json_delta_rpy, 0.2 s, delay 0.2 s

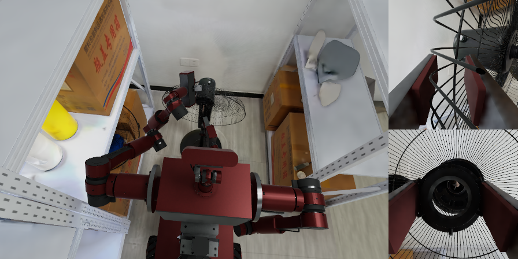R 468 2 958, 94 33 0, -1 2 100, 50. L 556 64 1178, 74 -35 -57, -64 -11 -76, 23. Camera -175 37 2082, 46 2 -89, 8 -100 2

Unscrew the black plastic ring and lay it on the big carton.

{"right": {"position": {"x": -14.1, "y": -34.0, "z": -34.5}, "rotation": {"roll": 10.9, "pitch": 7.5, "yaw": -8.0}, "grip": 0.10}, "left": {"grip": 0.00}}
